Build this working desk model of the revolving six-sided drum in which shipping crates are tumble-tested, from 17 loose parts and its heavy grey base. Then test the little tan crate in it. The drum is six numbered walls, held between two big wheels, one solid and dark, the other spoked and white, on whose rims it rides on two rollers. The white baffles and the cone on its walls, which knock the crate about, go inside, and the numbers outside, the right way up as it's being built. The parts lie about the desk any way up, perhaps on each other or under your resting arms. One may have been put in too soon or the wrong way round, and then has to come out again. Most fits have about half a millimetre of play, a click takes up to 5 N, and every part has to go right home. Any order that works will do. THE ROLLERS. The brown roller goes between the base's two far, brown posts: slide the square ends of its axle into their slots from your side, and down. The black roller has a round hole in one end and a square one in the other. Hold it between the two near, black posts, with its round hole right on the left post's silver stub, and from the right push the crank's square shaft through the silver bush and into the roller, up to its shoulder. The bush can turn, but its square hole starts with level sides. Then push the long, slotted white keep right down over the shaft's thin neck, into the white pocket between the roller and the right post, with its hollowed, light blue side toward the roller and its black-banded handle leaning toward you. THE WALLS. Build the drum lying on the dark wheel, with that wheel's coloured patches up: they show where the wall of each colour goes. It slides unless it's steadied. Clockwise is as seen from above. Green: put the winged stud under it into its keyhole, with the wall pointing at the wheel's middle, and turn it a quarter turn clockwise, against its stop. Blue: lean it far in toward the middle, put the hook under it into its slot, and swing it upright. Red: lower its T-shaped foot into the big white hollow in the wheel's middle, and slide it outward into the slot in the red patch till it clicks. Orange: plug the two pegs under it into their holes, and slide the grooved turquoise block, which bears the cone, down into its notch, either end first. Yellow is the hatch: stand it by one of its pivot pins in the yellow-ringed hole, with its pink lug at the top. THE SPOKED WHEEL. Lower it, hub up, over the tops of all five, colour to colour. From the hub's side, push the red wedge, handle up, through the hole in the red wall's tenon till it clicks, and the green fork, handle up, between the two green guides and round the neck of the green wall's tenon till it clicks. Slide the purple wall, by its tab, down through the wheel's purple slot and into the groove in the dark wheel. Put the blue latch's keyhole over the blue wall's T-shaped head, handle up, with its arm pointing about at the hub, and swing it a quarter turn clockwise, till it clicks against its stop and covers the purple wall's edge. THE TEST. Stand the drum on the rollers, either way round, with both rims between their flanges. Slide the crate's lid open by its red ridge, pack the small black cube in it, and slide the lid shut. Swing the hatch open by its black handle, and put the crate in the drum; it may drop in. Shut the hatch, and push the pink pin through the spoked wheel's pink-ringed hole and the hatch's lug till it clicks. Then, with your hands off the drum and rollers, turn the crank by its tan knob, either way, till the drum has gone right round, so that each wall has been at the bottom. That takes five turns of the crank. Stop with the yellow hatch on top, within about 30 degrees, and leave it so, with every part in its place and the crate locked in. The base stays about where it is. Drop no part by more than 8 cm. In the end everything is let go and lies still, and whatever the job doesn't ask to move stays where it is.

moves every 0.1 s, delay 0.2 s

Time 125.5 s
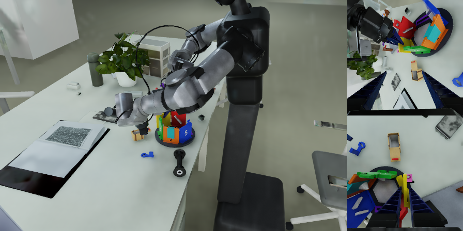C533 R484690540464593487463499593022e529606606 L466673511522561576520574436102e507598437

R504489501
R508478503
R510463507499499499524
R511455511499499499524
R516464530500500498514
R523479546501501495500
R527495558502502493500e528497546
